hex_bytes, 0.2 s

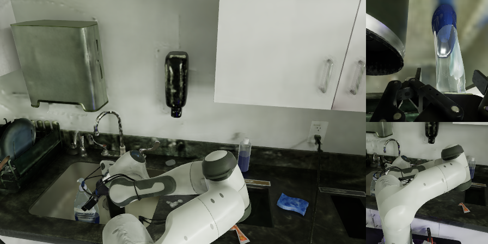R -409 835 893, -69 73 4, -13 -6 -99, 87. Camera 835, 0 45 89, 100 0 0

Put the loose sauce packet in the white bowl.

8047F7625800800800008
